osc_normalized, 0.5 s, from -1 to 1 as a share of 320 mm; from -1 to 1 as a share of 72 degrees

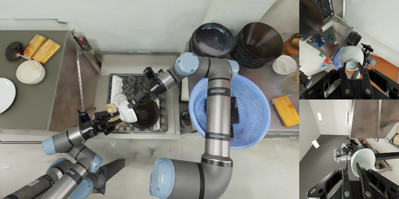R 394 1 613, -56 80 -21, 12 -17 -98, 32. L 351 65 567, 44 -89 -10, 51 15 85, 45. Camera 229 -89 1268, 29 1 -96, 2 -100 -1

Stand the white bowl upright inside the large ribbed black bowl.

[-0.005, 0.008, -0.001, 0.001, 0.004, 0.001, 1.00, -0.001, 0.000, 0.001, 0.000, 0.000, 0.000, 0.87]
